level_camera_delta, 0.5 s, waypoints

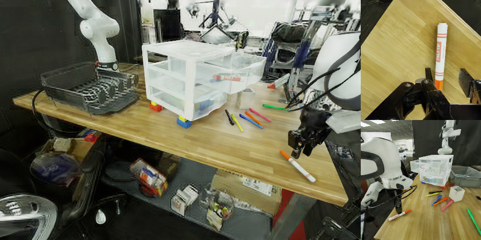R 394 386 415, 3 100 -8, -96 0 -27, 37. Camera 445, 1 54 84, 100 -1 0

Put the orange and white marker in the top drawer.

R501543499500501500501
